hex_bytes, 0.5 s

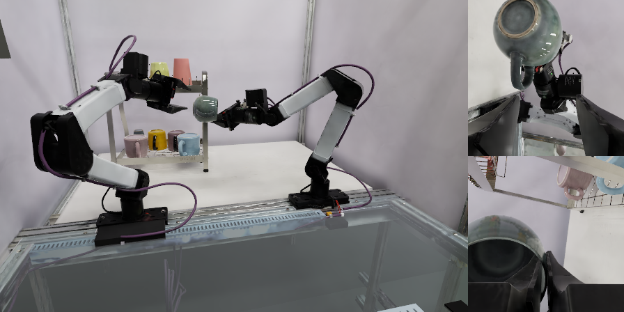R -81 214 1098, -79 7 61, 24 95 20, 5. L -167 122 981, 49 22 85, 25 -96 11, 57. Camera 469, 0 31 95, 100 0 0

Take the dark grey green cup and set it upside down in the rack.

83A7CA7D185084D88CFFF7A37ED8278087DF7B15BB
